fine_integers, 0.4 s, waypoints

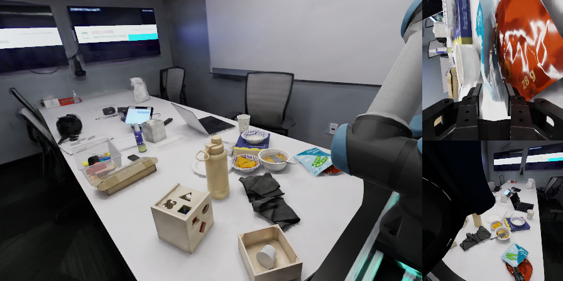R 291 -415 64, 82 42 -38, -34 -17 -92, 26. Camera 28 535 589, 71 -56 -42, -65 -76 -9
29124,-41525,6382,-17271,10671,-7061,2604

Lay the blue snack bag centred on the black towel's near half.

32973,-39508,5860,-17229,10645,-7086,2567
